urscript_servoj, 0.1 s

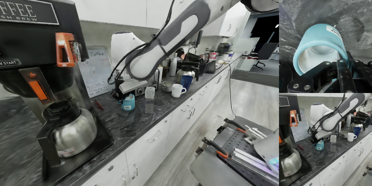R joints 29 32 13 -98 -18 140 40, 563 444 67, 20 3 -98, -17 98 0, 8. Camera 130 583 368, 75 -45 -49, -52 -85 -2
servoj([0.4985, 0.5642, 0.2185, -1.7106, -0.3143, 2.4360, 0.6999])
rq_move(231)

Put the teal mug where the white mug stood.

servoj([0.4974, 0.5607, 0.2168, -1.7193, -0.3140, 2.4414, 0.6988])
rq_move(146)
